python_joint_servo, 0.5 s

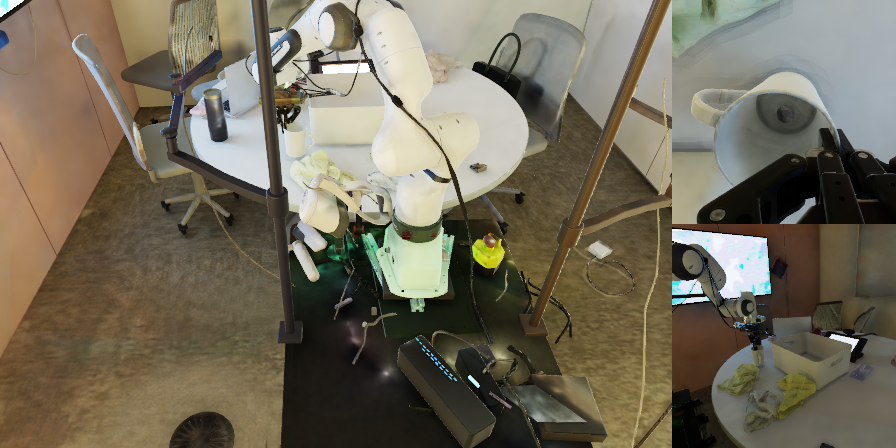R joints 27 43 7 -90 -10 133 38, 590 377 89, 1 -4 -100, -1 100 -4, 6. Camera -951 201 955, 76 0 -64, 0 -100 0
arm.servo_j([0.473, 0.742, 0.127, -1.570, -0.176, 2.314, 0.669])
arm.gripper.move(0.006)

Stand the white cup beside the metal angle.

arm.servo_j([0.451, 0.412, 0.152, -1.744, -0.119, 2.147, 0.641])
arm.gripper.move(0.000)
